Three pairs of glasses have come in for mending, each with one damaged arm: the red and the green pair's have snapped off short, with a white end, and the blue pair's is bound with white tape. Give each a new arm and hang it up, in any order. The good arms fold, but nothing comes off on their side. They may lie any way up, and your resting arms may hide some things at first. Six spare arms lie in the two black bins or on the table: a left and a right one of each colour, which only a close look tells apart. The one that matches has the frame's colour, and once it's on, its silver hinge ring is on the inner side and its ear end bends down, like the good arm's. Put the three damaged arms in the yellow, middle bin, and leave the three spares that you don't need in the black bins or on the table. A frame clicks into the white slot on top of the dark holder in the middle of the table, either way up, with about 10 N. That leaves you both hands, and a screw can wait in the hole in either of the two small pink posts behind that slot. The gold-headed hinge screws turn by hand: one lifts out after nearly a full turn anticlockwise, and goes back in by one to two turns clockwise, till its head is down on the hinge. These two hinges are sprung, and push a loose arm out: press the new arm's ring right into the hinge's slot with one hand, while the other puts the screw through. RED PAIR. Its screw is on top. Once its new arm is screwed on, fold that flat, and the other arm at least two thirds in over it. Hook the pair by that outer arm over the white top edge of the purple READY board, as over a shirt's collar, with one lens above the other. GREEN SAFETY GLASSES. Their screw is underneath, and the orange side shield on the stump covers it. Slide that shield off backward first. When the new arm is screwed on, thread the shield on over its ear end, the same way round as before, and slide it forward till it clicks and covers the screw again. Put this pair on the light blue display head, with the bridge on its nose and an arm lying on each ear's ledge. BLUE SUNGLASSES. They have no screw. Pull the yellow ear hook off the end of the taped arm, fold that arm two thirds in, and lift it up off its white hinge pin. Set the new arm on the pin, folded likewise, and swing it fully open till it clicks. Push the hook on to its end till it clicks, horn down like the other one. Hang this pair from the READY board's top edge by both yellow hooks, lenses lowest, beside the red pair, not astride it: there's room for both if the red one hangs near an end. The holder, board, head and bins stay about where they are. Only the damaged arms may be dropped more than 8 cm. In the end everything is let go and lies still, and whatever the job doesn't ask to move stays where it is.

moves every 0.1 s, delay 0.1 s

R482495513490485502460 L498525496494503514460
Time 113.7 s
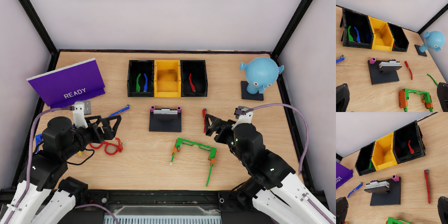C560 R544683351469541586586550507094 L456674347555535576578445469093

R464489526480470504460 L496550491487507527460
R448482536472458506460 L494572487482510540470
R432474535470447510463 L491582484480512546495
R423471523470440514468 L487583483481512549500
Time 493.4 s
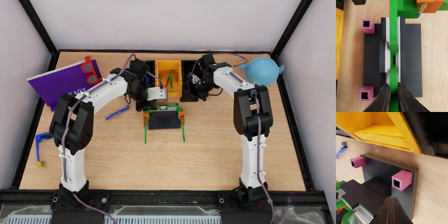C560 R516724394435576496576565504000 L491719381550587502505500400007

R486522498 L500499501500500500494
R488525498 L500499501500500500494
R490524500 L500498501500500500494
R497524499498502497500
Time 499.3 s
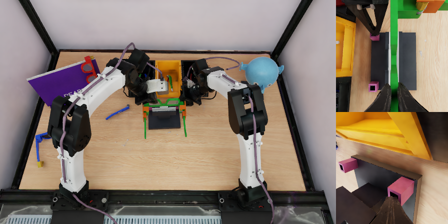C560 R512731392437577494577563503000 L492707382549587503506501400007

R510530492495501492500 L501502499
R510530491495501492500 L501502499
R510530491495501492500 L501502499
R510530491495501492500 L500502499
R510530491495501492500 L500502499
R510530492495501492500 L500502499
R510530491495501492500 L501502499
R510530491495501492500 L501502499
R510530491495501492500
R510530492495501492500
R510530491495501492500
R510530491495501492500
R510530492495501492500
R504517497498501497500 L499485496504504500494
R498504502501500501500 L497469491509507501494
R506492503 L494453480519516502494
R514480504502500502500 L490439471529523503494
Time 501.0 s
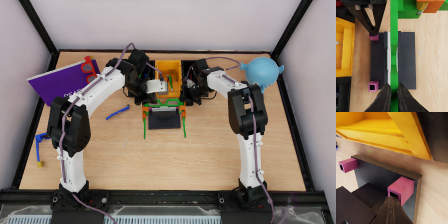C560 R512731392437577494577563503000 L491705381550587504503503400007

R519466499504498503500 L488434464536528505494
R520450493506495506500 L486440461538531507494
R513429479512489511500 L485448464538530509494
R502413467518483517500 L484454468538530511494
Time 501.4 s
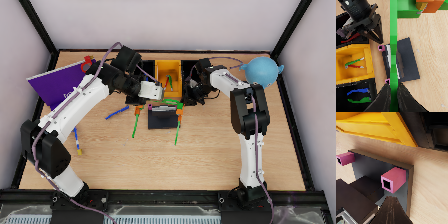C560 R516728391437577492577563504000 L489682370554582520479536409007

R493407455521479521500 L484456469538529512494
R490411450520477522500 L485453470539530512494
R489417448519476522500 L488470481529521510494
R488421447518476522500 L492487492518512508494
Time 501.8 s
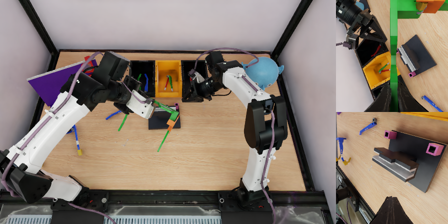C560 R517703381428569495565570528000 L486666358559574533454564438007

R488424444518475522540 L496502503508505507494
R488423443518475523540 L498510507503501507494
R488419441518475523540 L499509507502500506494
R488415441519475524540 L499508508501499505494
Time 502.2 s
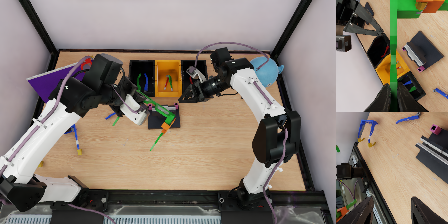C560 R515685367419558489545573552041 L484663356559572536448568449007

R482431452516480521540 L500507507501499504494
R477450461512485517525 L500505505
R481471474507491512505 L500501502
R488482486504495509500
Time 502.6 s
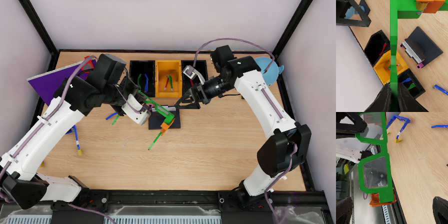C560 R509669354415548480523569569084 L484665358556574537445566449007

R495487495502498508500 L501498500
R497487497502499507500 L501498500
R498486497502499507500 L501498500
R498487497502499507500 L501498500
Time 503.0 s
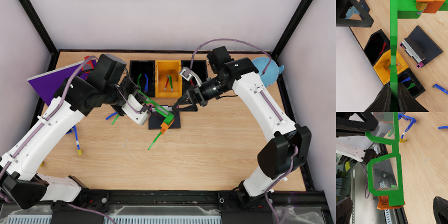C560 R508669353414548479522569569084 L484665358556574537445566449007

R498488497502499506500 L501498500
R499490497501499504500 L501498500
R500493499 L501498500
R500497500 L501498500
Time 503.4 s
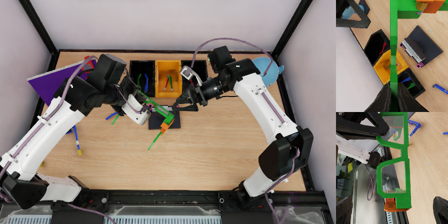C560 R507666352412543479517569570084 L484665358556574537445566449007

L501498500
L501498500
L500498500
L500498500
L500498500
L500498500
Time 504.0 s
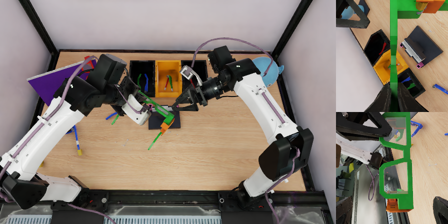C560 R507665352412543479517569570084 L484665358556574537445566449007

L500498500
R501503501 L500498500
R500503501
R500503502
